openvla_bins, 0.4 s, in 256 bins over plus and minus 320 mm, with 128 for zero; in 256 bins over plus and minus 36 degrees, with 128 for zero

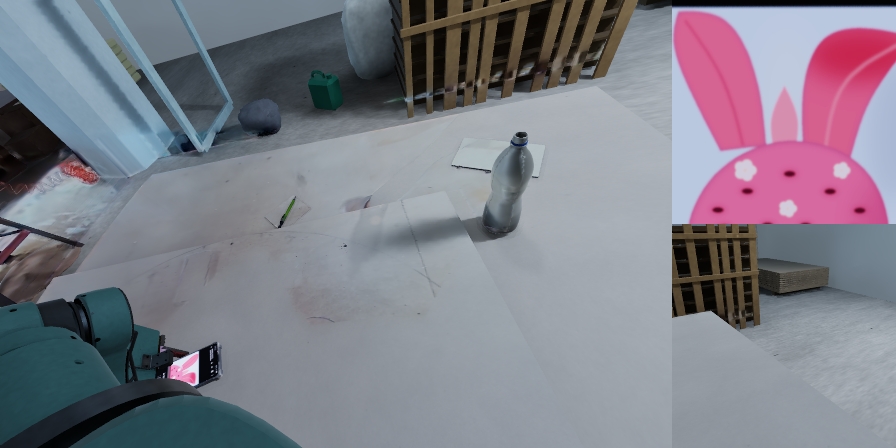R 575 166 126, 55 -71 43, 80 31 -52, 86. L -331 319 619, 51 49 71, 32 65 -68, 78. Base. Head 37 52. Camera 647, -23 -65 -72

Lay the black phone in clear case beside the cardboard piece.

128 128 128 128 128 128 255 126 122 122 128 128 128 109 128 128 128 128 128
